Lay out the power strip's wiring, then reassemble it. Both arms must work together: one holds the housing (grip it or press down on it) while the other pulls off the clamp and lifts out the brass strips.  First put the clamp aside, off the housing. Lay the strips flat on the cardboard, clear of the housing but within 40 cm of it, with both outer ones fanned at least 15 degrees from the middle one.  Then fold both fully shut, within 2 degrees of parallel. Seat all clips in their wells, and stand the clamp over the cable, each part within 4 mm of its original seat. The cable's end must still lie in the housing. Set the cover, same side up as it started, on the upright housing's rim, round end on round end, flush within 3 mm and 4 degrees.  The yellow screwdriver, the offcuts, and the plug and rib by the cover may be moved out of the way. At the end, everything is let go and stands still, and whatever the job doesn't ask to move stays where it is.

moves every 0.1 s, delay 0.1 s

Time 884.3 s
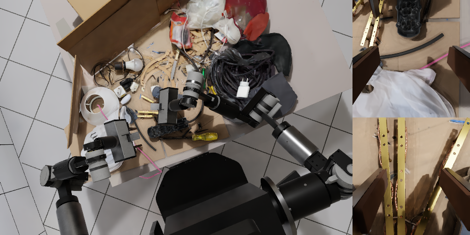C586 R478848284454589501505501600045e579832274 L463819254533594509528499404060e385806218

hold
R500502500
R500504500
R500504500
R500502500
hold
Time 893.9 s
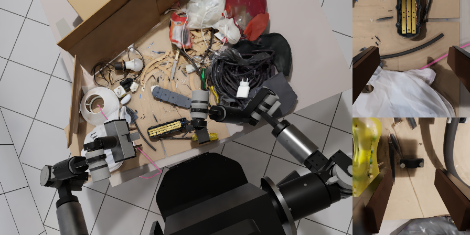C586 R526846267509600503471500596036e578829276 L463819254533594509528499404060e385806218

R501502500
hold
hold
R500508500500502500500
R499516500500503500500
R500513500
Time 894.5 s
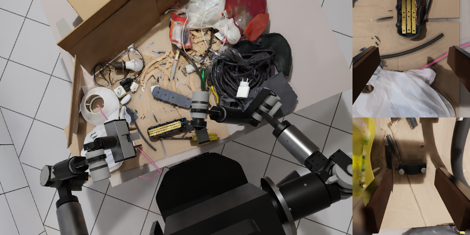C586 R526850267509600503473499596036e580832276 L463819254533594509528499404060e385806218

R501508500
R501504500499500499485
R500501499499500499485
R500500500500500500494
hold
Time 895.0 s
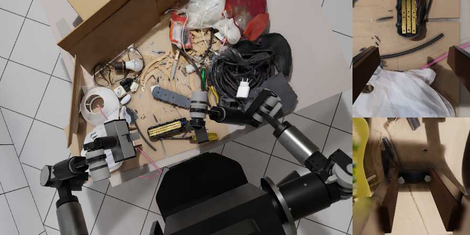C586 R526853267510600502474501596025e581833275 L463819254533594509528499404060e385806218

hold
hold
R500500500500500500506
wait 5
R499494500
R499489500
R496481501
R493474502
R485476503499500506500
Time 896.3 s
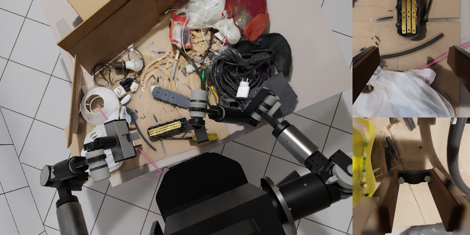C586 R525847267510600502474501596025e579830276 L463819254533594509528499404060e385806218

R478481505497499511500
R476489506495499515500
R474496507495499518500
R482502505496499512500
R490506503497499507500
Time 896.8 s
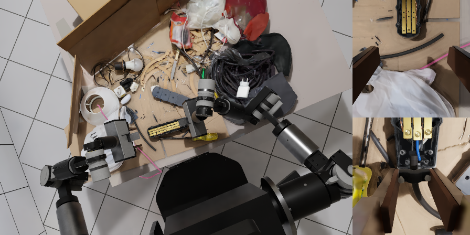C586 R513840270485599495472500596025e579829277 L463819254533594509528499404060e385806218

R496504501499500503500
hold
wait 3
R501501500
R502502500
R502506500
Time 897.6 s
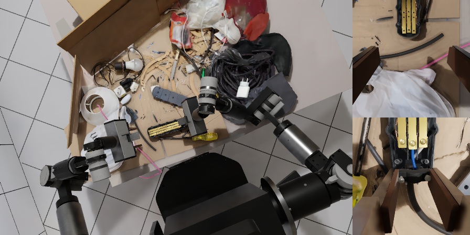C586 R511841270481598494472501596025e581831277 L463819254533594509528499404060e385806218

R501510500
R500508500
R501506500
R501503500
hold
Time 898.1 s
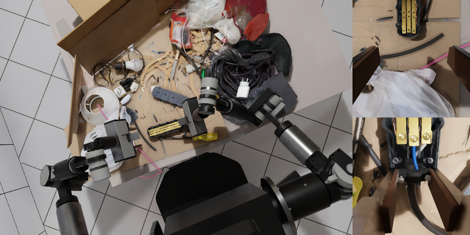C586 R512845270481598494472501596025e582834276 L463819254533594509528499404060e385806218

R500500500500500500514
R500500500500500500510
hold
hold
hold
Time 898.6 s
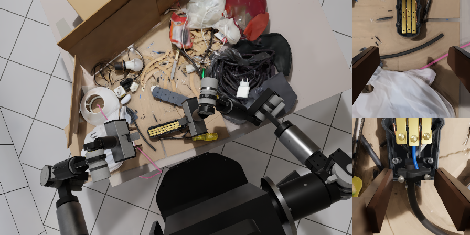C586 R512845270481598494472501596035e582833276 L463819254533594509528499404060e385806218

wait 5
R500490500
R499481501
R488483516
R479487531
R474493541500514502530
R469498547500527503530
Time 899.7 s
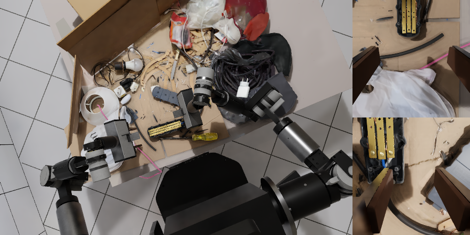C586 R505838280480598494477501597046e578826280 L463819254533594509528499404060e385806218

R475502539500531503509
R481504530501533504500
R487504519501524503500
R492502511500514502500e494502491
R496501505500507501500e496502494
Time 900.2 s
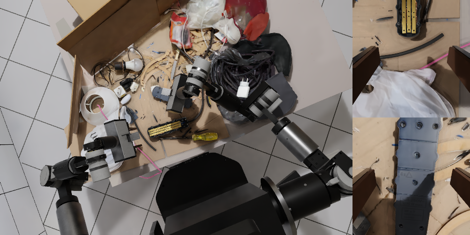C586 R494839297474596508528500596065e575823279 L463819254533594509528499404060e385806218

hold
hold
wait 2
R500510501503501498500
R499520501507502496500
R499520500506501497500
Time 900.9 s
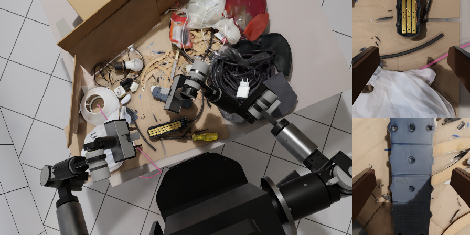C586 R493842298476596513533496594065e575824277 L463819254533594509528499404060e385806218

R500517500503501499500
R501514500
R501512500
R500506500500500499473
R500501500500500499473
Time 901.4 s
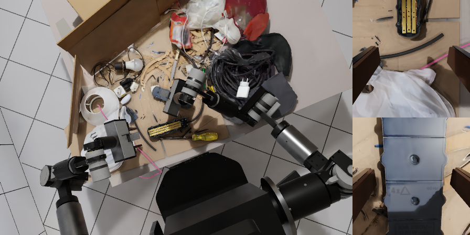C586 R493850298478596517534491594056e576828275 L463819254533594509528499404060e385806218

R500500500500499500490
R500500500500499500494
R500500500500500500494
R500500500500500500494
R500500500500500500504
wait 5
R500493500
R500486499
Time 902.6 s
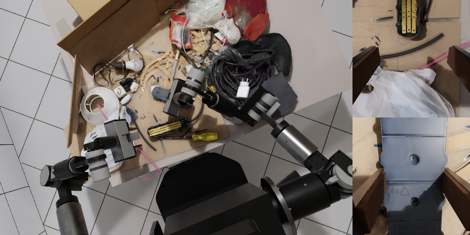C586 R493850298478596517533491594044e576828275 L463819254533594509528499404060e385806218

R499476492
R498468486500499500500
R496476472499488500500
R494486459497478500500
R495493455496474500500
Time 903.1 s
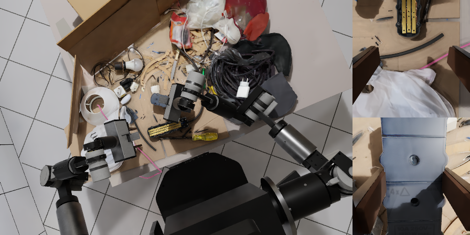C586 R492838288477596512521492598044e571823275 L463819254533594509528499404060e385806218

R495497454496472500500
R495500456496474500500
R496501459496476500500
R498506476497486499500
R499512491499495499500
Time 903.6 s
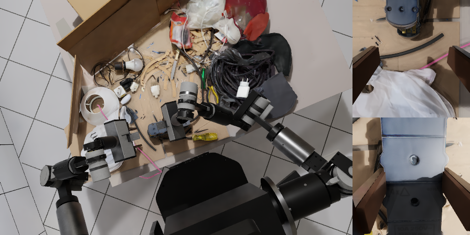C586 R490837265476597493473500596044e568823271 L463819254533594509528499404060e385806218

R499508496
R500502499
hold
hold
R500503500
R499506500500501500500
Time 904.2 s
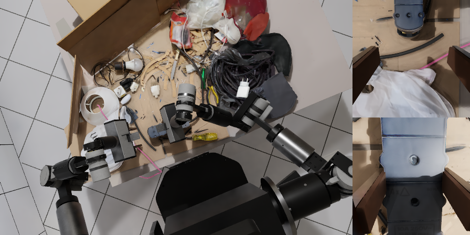C586 R490840264476597492470501596044e568825270 L463819254533594509528499404060e385806218

R500507500
R500507500
R500505501
R501504500
R499503499
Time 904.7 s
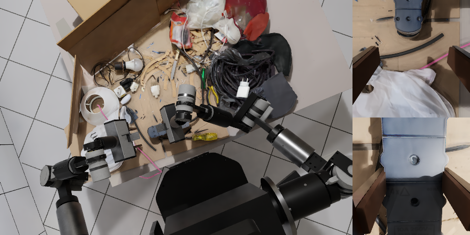C586 R489843264476597492471500596044e569826269 L463819254533594509528499404060e385806218

R496502499
R497502499501500498500
R500503500501500497500
R500503500501500497500
R500502500
